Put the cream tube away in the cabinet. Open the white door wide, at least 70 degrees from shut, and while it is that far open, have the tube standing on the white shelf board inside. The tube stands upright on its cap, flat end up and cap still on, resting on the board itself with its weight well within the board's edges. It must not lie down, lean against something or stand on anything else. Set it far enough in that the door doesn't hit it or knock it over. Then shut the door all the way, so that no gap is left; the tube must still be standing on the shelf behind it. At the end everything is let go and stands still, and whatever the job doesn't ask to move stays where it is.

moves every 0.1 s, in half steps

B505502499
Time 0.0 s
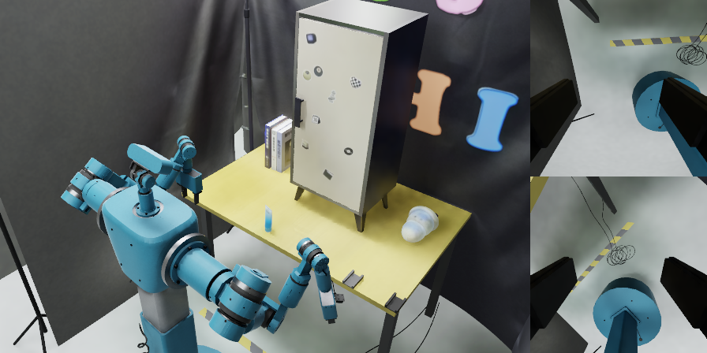C535 R558837528519596518507517402073e506828514 L415832685500600502574501433073e381814655 E500534

L501494501 B510503500
L503494503 B514505501
L501496501 B517506500
B518507500
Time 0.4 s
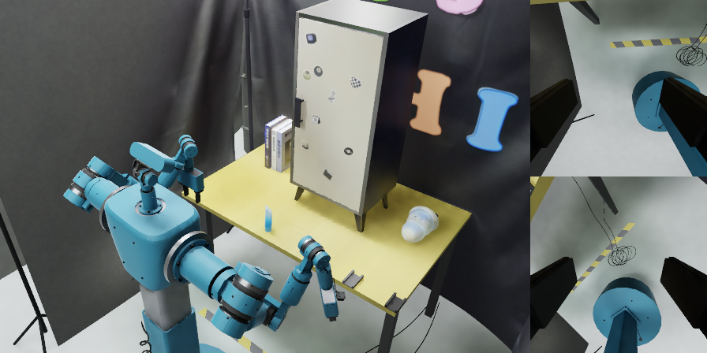C535 R559837531519596518507517402073e507828516 L417832688501600502574501433073e382815657 E500534

B518507501
B518507501
B518507501
B518507500
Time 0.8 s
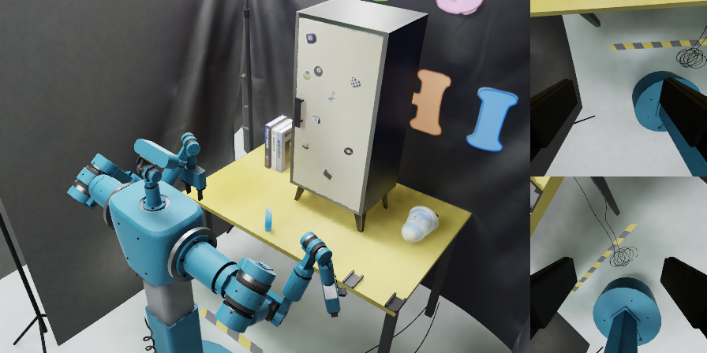C535 R561837536519596518507517402073e509828521 L419832693501600502574501433073e384815662 E500534

B517507500
B517507501
B517507501
B518507501
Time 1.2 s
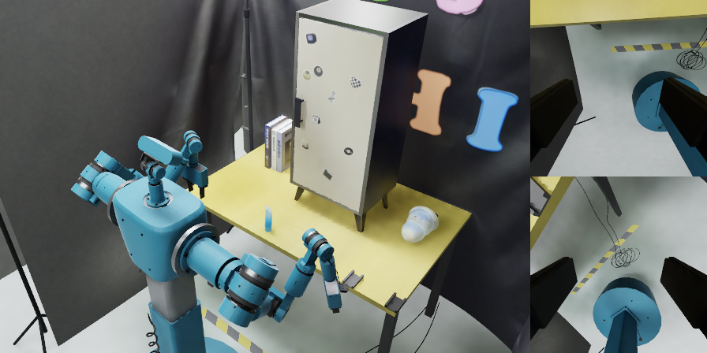C535 R563837540519596518507517402073e511828525 L421832697501600502574501433073e386815666 E500534

B518507501
B518507501
B518507501
B518507501
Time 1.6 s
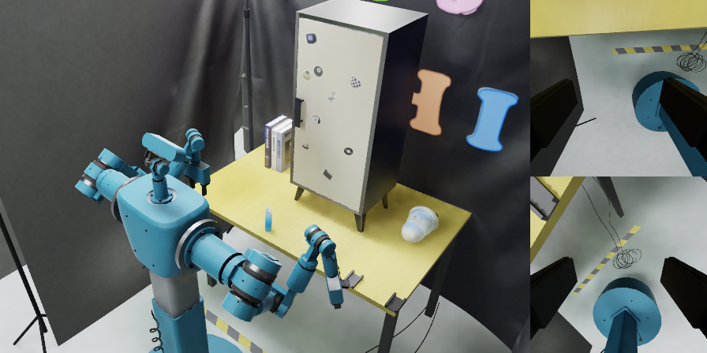C535 R565837545519596518507517402073e513828530 L422832702501600502574501433073e388814671 E500534

B518507501
B517507501
B517507501
B517507501
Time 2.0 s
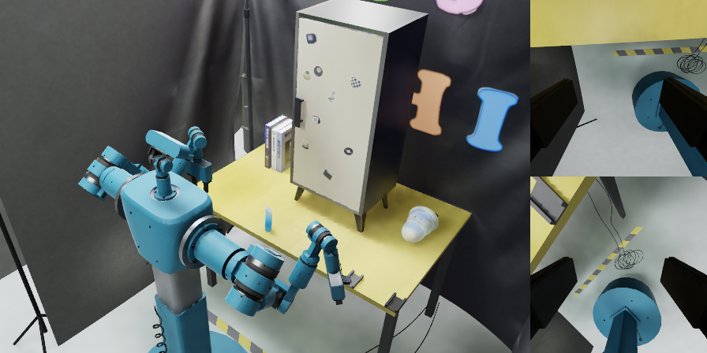C535 R567837550519596518507517402073e515828534 L424832706501600502575501433073e389814675 E500534

B518507501
B518507501
B518507501
B518507501
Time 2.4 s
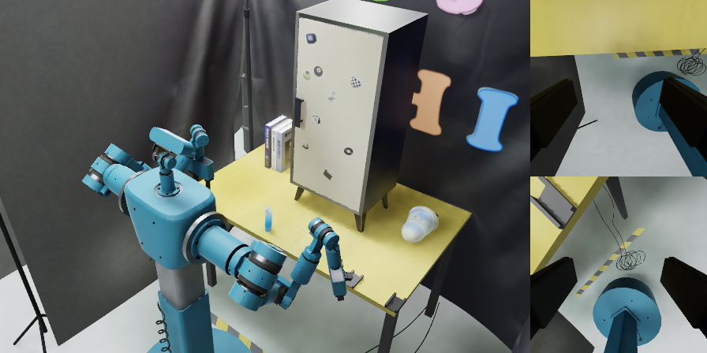C535 R569837554519596518507517402073e517828538 L426832710501600502575501433073e391814679 E500534

B518507501
B518507501
B518508501
B517508501
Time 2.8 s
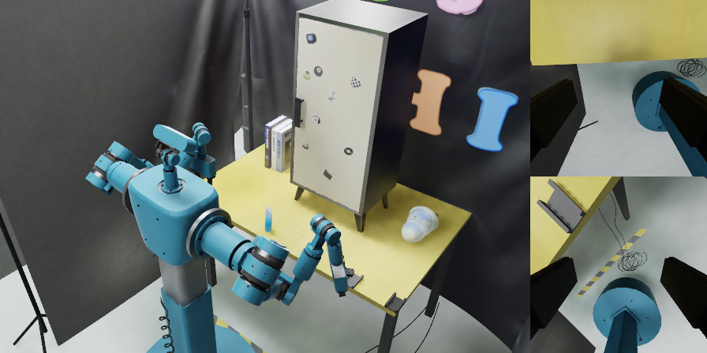C535 R571837559519596518507517402073e519828544 L428832715501600502575501434073e393814684 E500534

B517508501
B517507501
B518507501
B518507501
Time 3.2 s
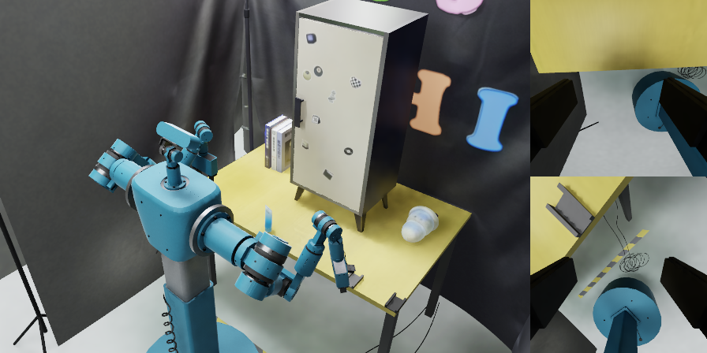C535 R573837564519596518507517402073e521828548 L429832720501600502575501434073e395814688 E500534

B518507501
B518507501
B518507501
B518507501
